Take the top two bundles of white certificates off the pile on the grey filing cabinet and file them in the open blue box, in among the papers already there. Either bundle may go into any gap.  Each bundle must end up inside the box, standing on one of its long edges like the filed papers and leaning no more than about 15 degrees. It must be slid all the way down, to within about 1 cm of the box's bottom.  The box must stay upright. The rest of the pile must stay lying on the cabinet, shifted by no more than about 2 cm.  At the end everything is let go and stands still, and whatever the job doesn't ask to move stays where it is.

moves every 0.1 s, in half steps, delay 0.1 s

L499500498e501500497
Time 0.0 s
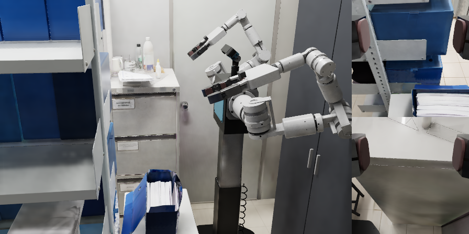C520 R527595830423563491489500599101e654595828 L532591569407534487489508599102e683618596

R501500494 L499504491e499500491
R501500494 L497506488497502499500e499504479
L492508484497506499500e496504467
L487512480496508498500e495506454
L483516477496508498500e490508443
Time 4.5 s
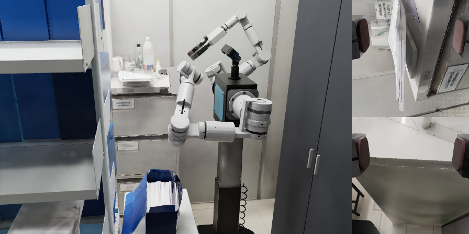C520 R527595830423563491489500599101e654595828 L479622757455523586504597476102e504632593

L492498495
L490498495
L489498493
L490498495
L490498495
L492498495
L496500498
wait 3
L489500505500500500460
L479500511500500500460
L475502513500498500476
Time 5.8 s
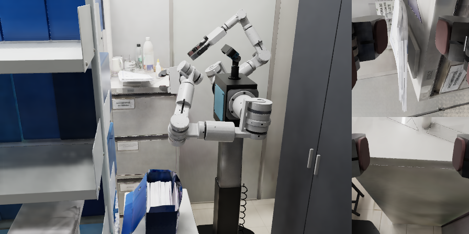C520 R527595830423563491489500599101e654595828 L477622758454522586502597476061e504632594

L482502509500498500482
L484502512501498502509
L479502516
L480504517
L484504512
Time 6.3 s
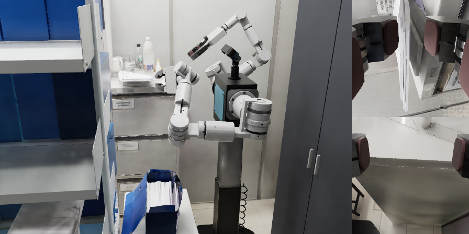C520 R527595830423563491489500599101e654595828 L471622761453522585502597477039e504632597

L485504514
L482502516502498499500
L482502516
L488504515
L488504515
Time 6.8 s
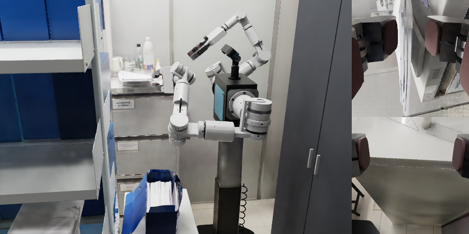C520 R527595830423563491489500599101e654595828 L467623765452521585503597477041e503633600

L488502515e500486504
L490502514e499482503
L489502512
L492502510
L496502509
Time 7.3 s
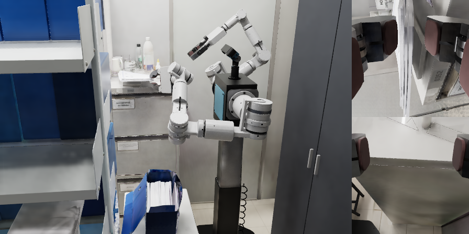C520 R527595830423563491489500599101e654595828 L463623769452521585503597477041e503631601

L495502510
L495502510
L495502508e500482500
L495502508e501480497
L494502506
